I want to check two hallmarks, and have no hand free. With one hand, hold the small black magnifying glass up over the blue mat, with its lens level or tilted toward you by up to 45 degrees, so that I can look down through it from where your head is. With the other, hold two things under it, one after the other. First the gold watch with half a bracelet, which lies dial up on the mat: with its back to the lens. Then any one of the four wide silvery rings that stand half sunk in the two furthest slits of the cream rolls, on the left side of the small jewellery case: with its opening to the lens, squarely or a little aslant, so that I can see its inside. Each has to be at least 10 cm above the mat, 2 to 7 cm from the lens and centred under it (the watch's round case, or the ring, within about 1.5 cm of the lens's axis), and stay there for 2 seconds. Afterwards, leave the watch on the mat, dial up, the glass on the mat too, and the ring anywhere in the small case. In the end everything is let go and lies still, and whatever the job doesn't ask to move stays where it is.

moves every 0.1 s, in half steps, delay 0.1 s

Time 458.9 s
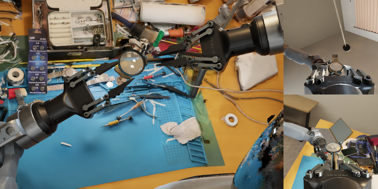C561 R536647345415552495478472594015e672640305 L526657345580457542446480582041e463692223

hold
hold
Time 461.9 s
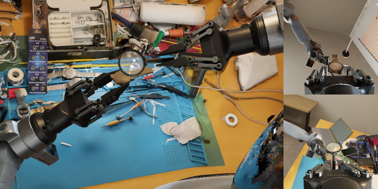C561 R536647345415552495478472594015e672640305 L524660341576453544476544587041e456687218

L501532482444514477490
L504532480443514479490
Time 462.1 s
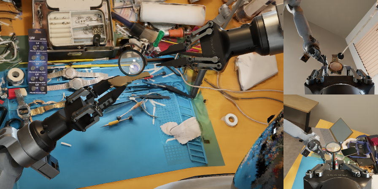C561 R536647345415552495478472594015e672640305 L524664340575456550485563576041e454683214

L500534480441510481490
L497536482441508483490
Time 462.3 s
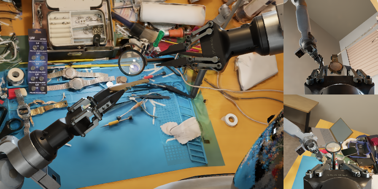C561 R536647345415552495478472594015e672640305 L523667338573463557493579561041e453679208

L500538478441508485490
L500538480441506489490
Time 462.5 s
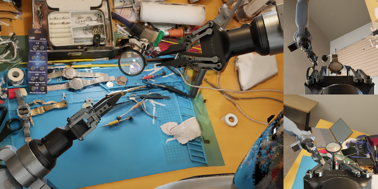C561 R536647345415552495478472594015e672640305 L523672337573472562499591542041e452674203

L500540480441506491490e442426475
L502538478440506493490e422416494
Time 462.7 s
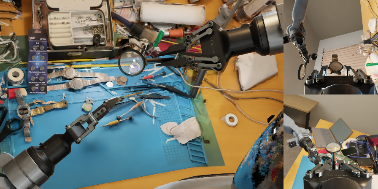C561 R536647345415552495478472594015e672640305 L522676336573483567503598521041e447668200

L504546478442508495490
L504542478444508494490
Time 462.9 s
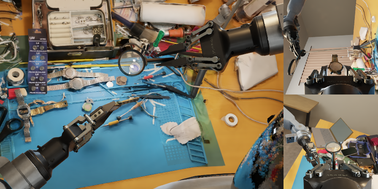C561 R536647345415552495478472594015e672640305 L522681334574497567506600499041e441660200

L499546482444508496490e429428532
L502546480446508498490e422426548
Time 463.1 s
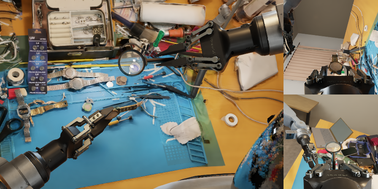C561 R536647345415552495478472594015e672640305 L521686333575509565508597477041e434654202

L500554480444508498490
L500556480444508496490
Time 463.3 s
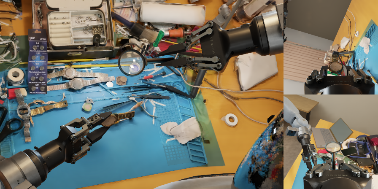C561 R536647345415552495478472594015e672640305 L521691331577521560509590457041e427647208

L497562482442508495490
L493568481440508493490
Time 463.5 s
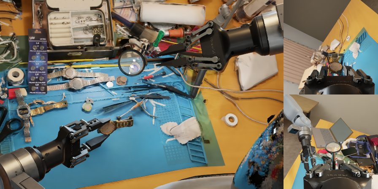C561 R536647345415552495478472594015e672640305 L522697329579531552509579439041e421642215

L491576481439506491490
L487580485439502491490
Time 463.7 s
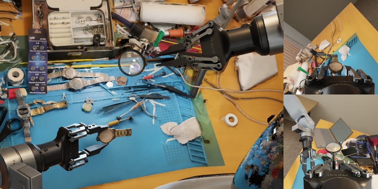C561 R536647345415552495478472594015e672640305 L522704327582539542510562422041e418640222

L487582487441500489490
L487580489443498485490
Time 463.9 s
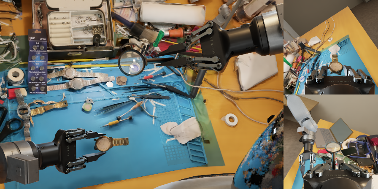C561 R536647345415552495478472594015e672640305 L521712324584544532512543410041e417644227

L485582491445494484490
L485584493449492486490
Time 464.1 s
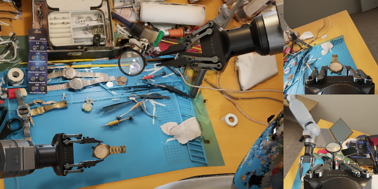C561 R536647345415552495478472594015e672640305 L520720323587544524515523404041e419650229

L486576495461492491490
L488566497473492492490
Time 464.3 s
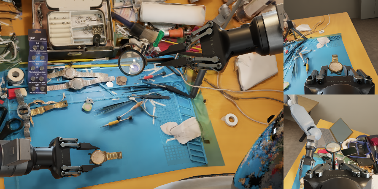C561 R536647345415552495478472594015e672640305 L519728322588544519518507402041e422656231

L490546499484496495490e522536500
L494536500492498499490
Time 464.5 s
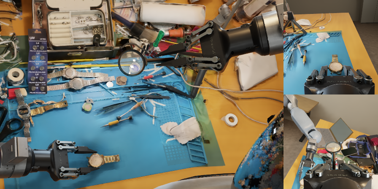C561 R536647345415552495478472594015e672640305 L519733321589543518519500402041e424660231

L496520506
L496512504
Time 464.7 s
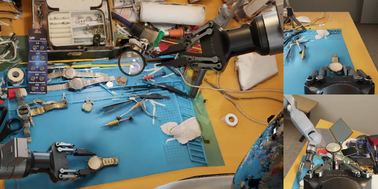C561 R536647345415552495478472594015e672640305 L519735322588543518520500402041e425662231

L498508498
L498504498
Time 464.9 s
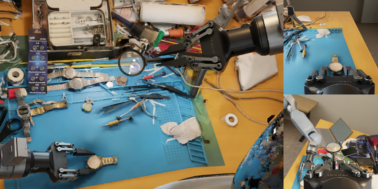C561 R536647345415552495478472594015e672640305 L518735322588543518520500402041e425662231

hold
hold
L498504498
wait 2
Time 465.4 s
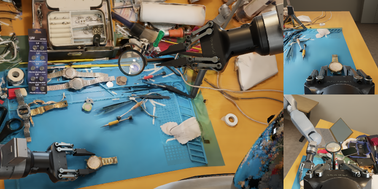C561 R536647345415552495478472594015e672640305 L518735322588543518520500402041e425662231

hold
L500502500500500500515
L500500500500500500515
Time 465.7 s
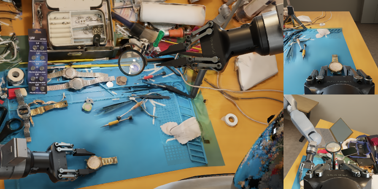C561 R536647345415552495478472594015e672640305 L518735322588543518520500402041e425662231

L496476502500498502513
L491450507
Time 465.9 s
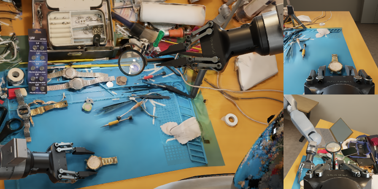C561 R536647345415552495478472594015e672640305 L518735322588544518521499402054e424661231

L490420521504498506460
L489410531503496510460
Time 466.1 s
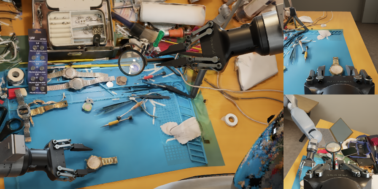C561 R536647345415552495478472594015e672640305 L516728324587546520522499403044e421656231

L490398549505496512467
L487400561505496514486e482472521
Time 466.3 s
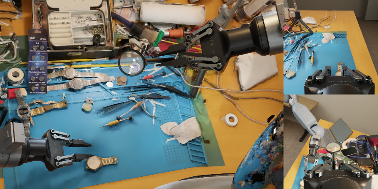C561 R536647345415552495478472594015e672640305 L514719328584550521524501403015e419651233

L481406583507496517500e493498534
L477414592507496519500
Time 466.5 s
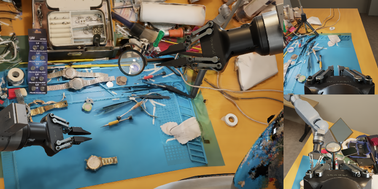C561 R536647345415552495478472594015e672640305 L512711336580555523526503403011e417650236

L472428604506496521500
L473442606504498522500
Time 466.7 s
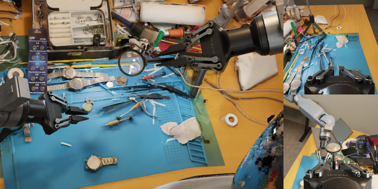C561 R536647345415552495478472594015e672640305 L509704346575561525527507404011e417652243

L469456614502498524500
L464462622504498526500
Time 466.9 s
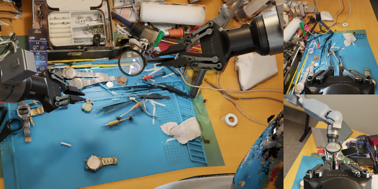C561 R536647345415552495478472594015e672640305 L505700356569568525527509404011e419655253

L464474624504498528500
L464484622502500530500
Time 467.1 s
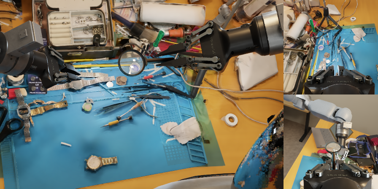C561 R536647345415552495478472594015e672640305 L501698368561575527526513404011e421657266

L466496622499500534500
L464504622499500536500
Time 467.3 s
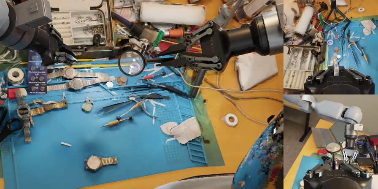C561 R536647345415552495478472594015e672640305 L498698380551582526524516404011e425656279

L469518618497502536500
L469530614495502536500e549446618
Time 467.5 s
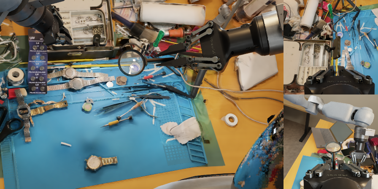C561 R536647345415552495478472594015e672640305 L494700392539588525520518404011e429652292

L476536596496500530500e546448598
L473534584498500528500
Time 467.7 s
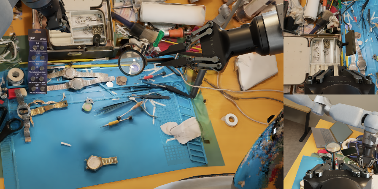C561 R536647345415552495478472594015e672640305 L493704402529593523517519403011e434648302

L482528555497500518500
L493518536497500508500
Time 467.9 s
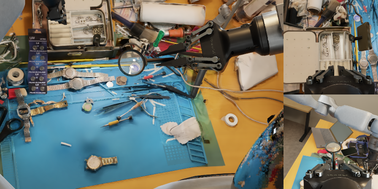C561 R536647345415552495478472594015e672640305 L491707409523595522515519403011e438645308

L491510517
L500502506e498486506
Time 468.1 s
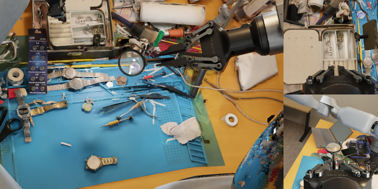C561 R536647345415552495478472594015e672640305 L490709410521595522516518403011e440645310

Le496486502
L498496502
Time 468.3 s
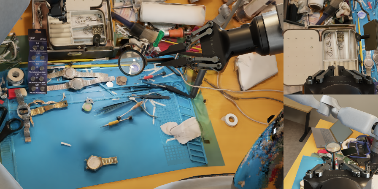C561 R536647345415552495478472594015e672640305 L491709411521595522516518403011e440644311

hold
hold
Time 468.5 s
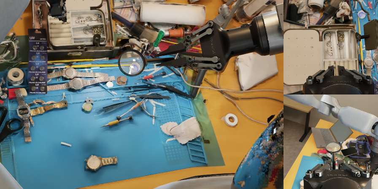C561 R536647345415552495478472594015e672640305 L490708411521595522516519403011e440643311

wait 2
L502508504
L503518508
L506524506
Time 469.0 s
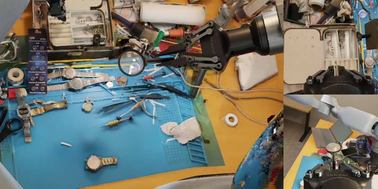C561 R536647345415552495478472594015e672640305 L490709412521595522516519403011e440644311

L506526504500500498500
L504524502e498494500
